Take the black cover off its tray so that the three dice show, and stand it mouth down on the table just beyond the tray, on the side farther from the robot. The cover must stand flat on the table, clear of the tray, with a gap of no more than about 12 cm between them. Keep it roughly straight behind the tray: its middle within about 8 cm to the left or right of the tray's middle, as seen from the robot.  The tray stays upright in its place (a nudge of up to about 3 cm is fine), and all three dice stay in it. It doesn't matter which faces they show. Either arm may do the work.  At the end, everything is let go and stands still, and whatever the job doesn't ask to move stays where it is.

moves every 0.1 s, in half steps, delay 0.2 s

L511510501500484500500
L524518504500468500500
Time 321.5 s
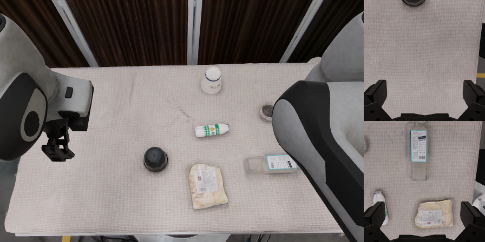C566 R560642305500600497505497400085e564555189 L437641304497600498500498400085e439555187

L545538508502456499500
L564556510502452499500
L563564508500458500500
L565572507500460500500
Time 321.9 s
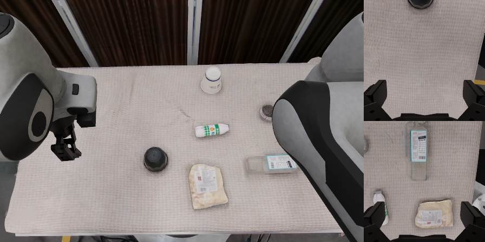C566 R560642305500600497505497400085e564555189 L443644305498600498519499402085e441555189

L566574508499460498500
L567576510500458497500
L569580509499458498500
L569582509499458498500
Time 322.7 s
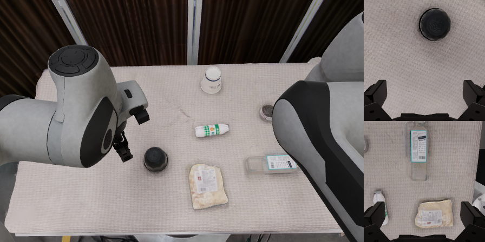C566 R560642305500600497505497400085e564555189 L462663308498600499552500414085e445550202

L558594507499458498500
L551592505499458498500
L541586506499462498500
L528568503497470497500
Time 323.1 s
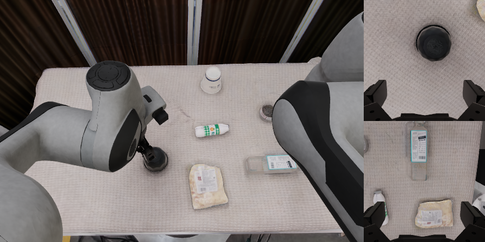C566 R560642305500600497505497400085e564555189 L471674310498600500567501426085e447548213

L520560502499470498500
L513550503499470498500
L513544503500472500500
L510540502500476500500
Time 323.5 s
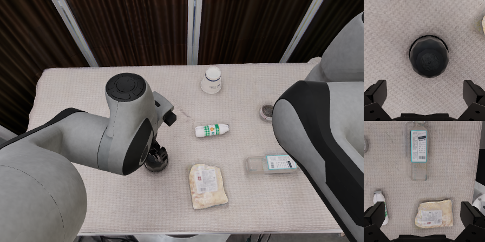C566 R560642305500600497505497400085e564555189 L475683310500600499577500436085e448548222

L507534502500480500500
L503530500500484500500
L501528502501478502500
L498528501501472502500
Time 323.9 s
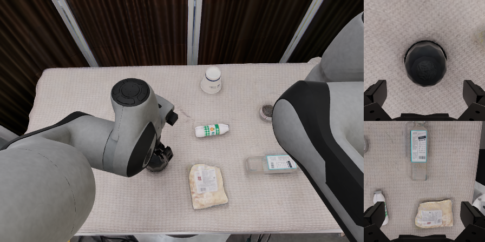C566 R560642305500600497505497400085e564555189 L477687310501600499583499444085e448548227

L500528500500466503500
L499524498500474503500
L496520498500484503500
L496514498500492503500
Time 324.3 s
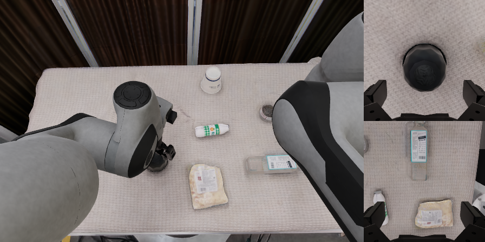C566 R560642305500600497505497400085e564555189 L478689311501600500590499456085e448548230

L494510499
L494508499
L496508501
L497508500
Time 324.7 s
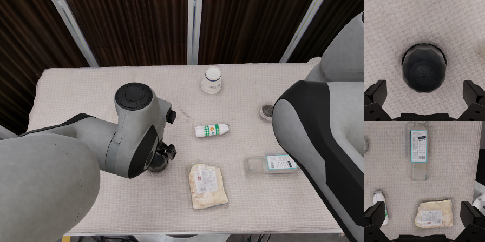C566 R560642305500600497505497400085e564555189 L478690311500600500591500459085e448548231

L497506500
L499504498
hold
hold
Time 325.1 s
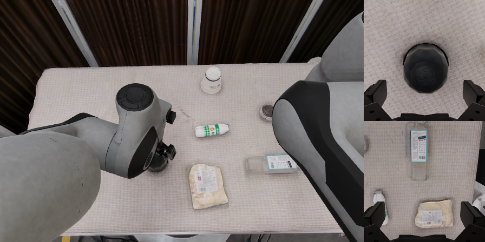C566 R560642305500600497505497400085e564555189 L477691310500600499591500459085e448548232

hold
L501514502
L504526502
L504550502
L504570499
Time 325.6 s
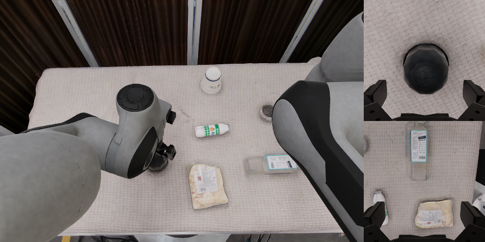C566 R560642305500600497505497400085e564555189 L477692311499600500591501459085e448549235

L503578497
L503578495
L503568497
L500556500
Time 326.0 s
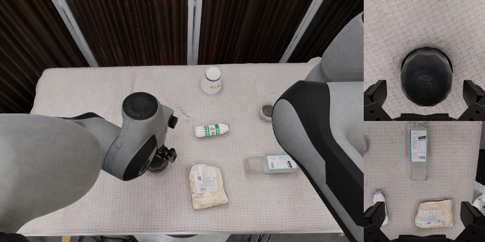C566 R560642305500600497505497400085e564555189 L478701311498600501591502458085e446551244

L499540506
L502528509
L505514509
L505508509
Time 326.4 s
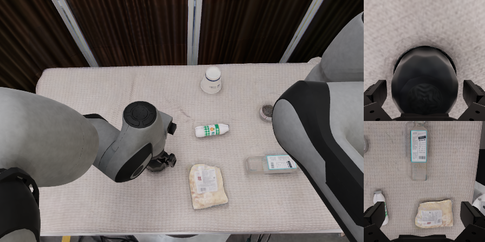C566 R560642305500600497505497400085e564555189 L477708310500600500591500459085e444553253

L503502507500498500460
L501500507500498500460
L499498506500500500460
L499498506500500500470
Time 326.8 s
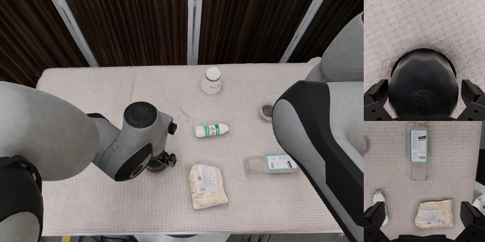C566 R560642305500600497505497400085e564555189 L478709310500600500591500459071e444554255

L498498504500500500473
L498498504500500500473
L498494501500500500473
L496490498
L496476495
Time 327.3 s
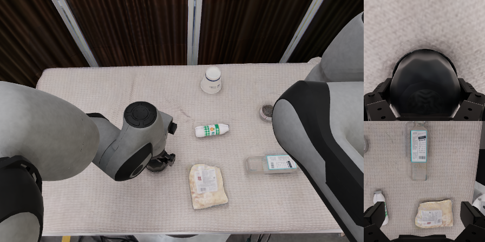C566 R560642305500600497505497400085e564555189 L478709310500600500591500460067e444554255

L495462494
L496438495
L492420496
L485418497501502507490
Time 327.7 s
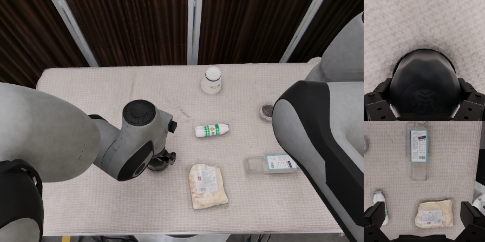C566 R560642305500600497505497400085e564555189 L480706311503600500592497461067e445553252

L481422495501502507490
L481444492501502507490
L483464488499504506490
L486480486
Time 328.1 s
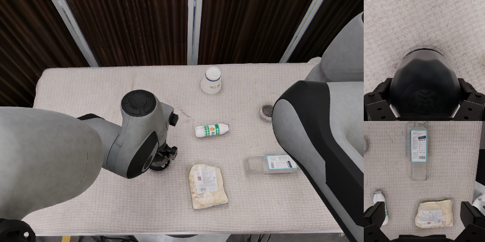C566 R560642305500600497505497400085e564555189 L480697313502600501592499461067e447550243

L488490482
L488494482
L488494482
L489492486
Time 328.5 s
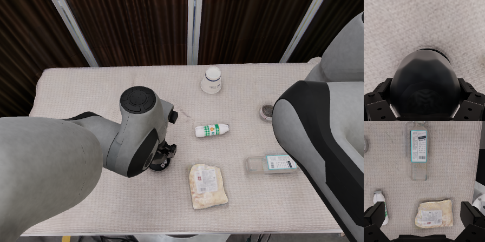C566 R560642305500600497505497400085e564555189 L479695313501600501592499460067e448549239

L491492492
L492494496
L496496501
hold
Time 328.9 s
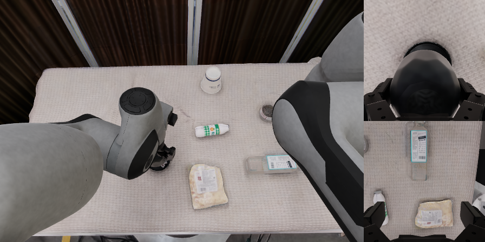C566 R560642305500600497505497400085e564555189 L478694311500600500591500459067e448549237

hold
L503504500
L503504500
L503504500
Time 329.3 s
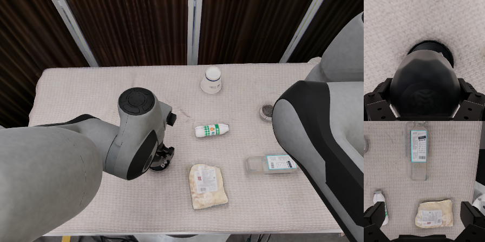C566 R560642305500600497505497400085e564555189 L478694310500600500591500459067e448549236

L503504500
L503504500
L503504500
L503504500
L503504500
L503502500
L504502502
L503502503
L503500503
L503500503
L502498519
L502498532
L502500560
L500502585
L499504581
L496506588
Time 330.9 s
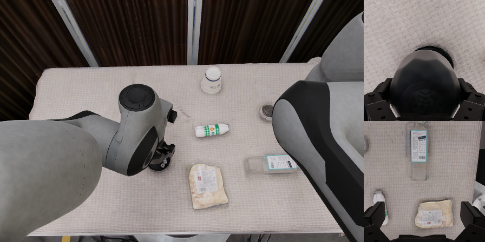C566 R560642305500600497505497400085e564555189 L478694316500600501591500458067e447550240

L498508589
L498508584
L498520587
L498534589
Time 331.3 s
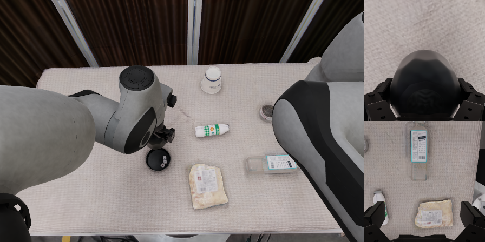C566 R560642305500600497505497400085e564555189 L478694328501600501591499458067e444552250

L497534572
L498554555
L502568537
L503570523
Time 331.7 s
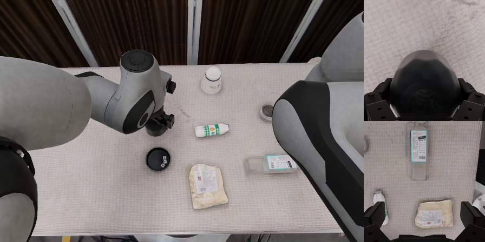C566 R560642305500600497505497400085e564555189 L477697338502600501591499459067e441556260

L505566516
L507552515
L506538513
L503528513
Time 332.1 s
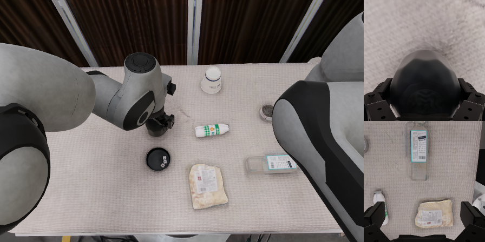C566 R560642305500600497505497400085e564555189 L477706339501600498591498459067e440561268

L501522514
L500520513
L502522512
L500518510504498502517
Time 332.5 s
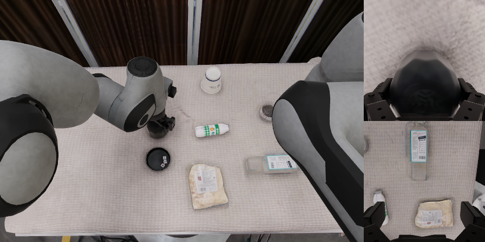C566 R560642305500600497505497400085e564555189 L478710340501600498591498459067e440563271

L500514510504498502517
L500510510503498503517
L502506509503500503510
L502494509
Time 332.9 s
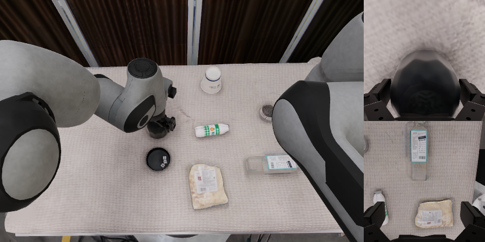C566 R560642305500600497505497400085e564555189 L478711340501600498591498459084e440564272

L501482507
L499454506
L500426503
L497388487
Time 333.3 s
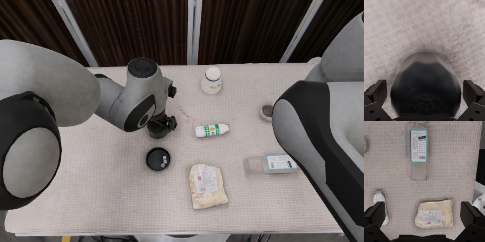C566 R560642305500600497505497400085e564555189 L478710341502600499591498459085e440563271

L491358473
L487348449502500506500
L482348424502502506500
L477378418502502509500
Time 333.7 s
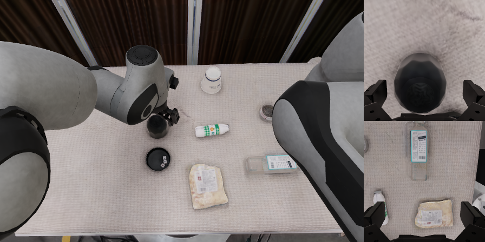C566 R560642305500600497505497400085e564555189 L481695342503600499592496460085e441557261

L474406420502502509500
L475442440502500509500
L476470458
L480486472
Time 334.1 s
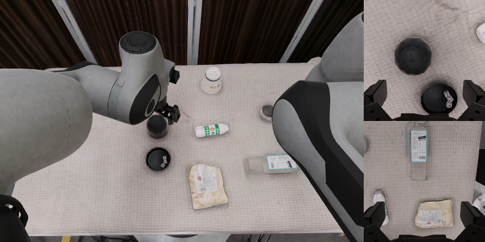C566 R560642305500600497505497400085e564555189 L480679333501600500592499460085e445550244

L485494479
L489496483
L489494486
L490492488
